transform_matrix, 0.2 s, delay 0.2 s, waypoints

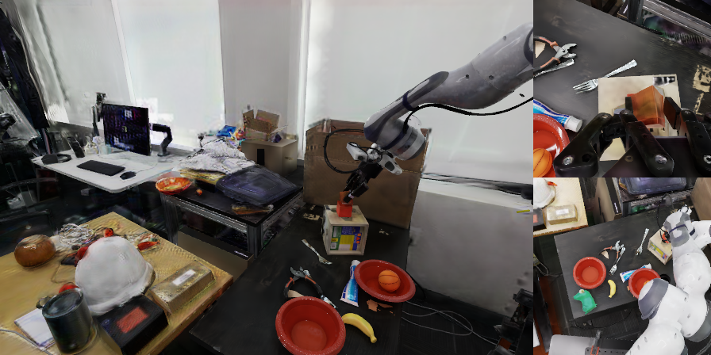R 719 -222 216, 38 38 -85, 71 -71 0, 43. Camera 249 563 653, 70 -60 -38, -65 -76 0
matrix: 0.598 0.707 0.378 0.719 0.599 -0.707 0.375 -0.222 0.533 0.002 -0.846 0.216; gripper: 0.043

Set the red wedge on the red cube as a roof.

matrix: 0.605 0.698 0.383 0.719 0.597 -0.716 0.362 -0.222 0.527 0.009 -0.850 0.211; gripper: 0.009
